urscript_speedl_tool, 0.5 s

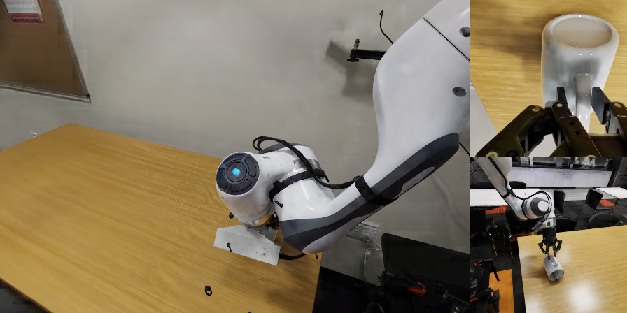R 62 513 467, 19 86 48, -93 0 36, 34. Camera 618, -1 54 84, 100 1 0

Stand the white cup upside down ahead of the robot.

speedl(in_tool([0.001, 0.000, -0.001, 0.00, 0.00, 0.00]), a=5)
rq_move(158)
